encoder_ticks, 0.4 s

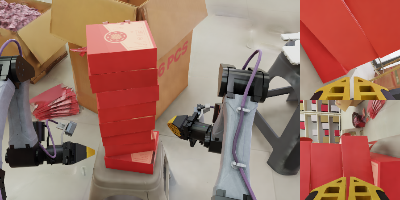R joints -4 155 61 60 -68 55, 429 -111 -78, 39 90 -20, -1 -22 -98, 0. L joints 12 160 41 68 75 -3, 303 132 -113, 36 -91 -20, -49 -37 79, 0. Camera -218 -122 618, 73 9 -68, 13 -99 1
1998,3808,2746,2732,1277,2669,0,2183,3867,2514,2816,2898,2010,0

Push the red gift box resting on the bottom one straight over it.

2011,3891,2925,2632,1203,2718,0,2195,3918,2523,2780,2938,2258,0
